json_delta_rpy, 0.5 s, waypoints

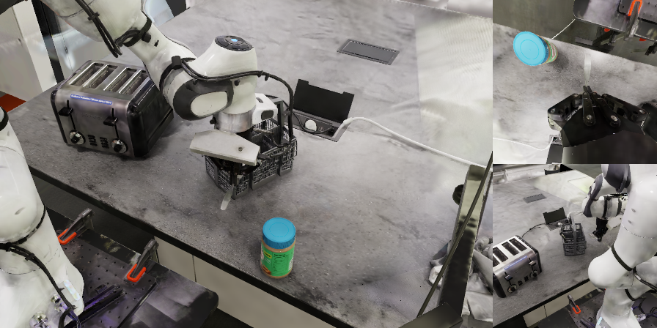R 381 -226 162, 1 2 -100, -19 98 1, 4. Camera -271 -612 870, 66 36 -66, 48 -88 0

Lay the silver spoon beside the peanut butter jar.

{"arm": {"position": {"x": 5.3, "y": -26.2, "z": -76.3}, "rotation": {"roll": -1.2, "pitch": 0.8, "yaw": -9.1}, "grip": 0.00}}
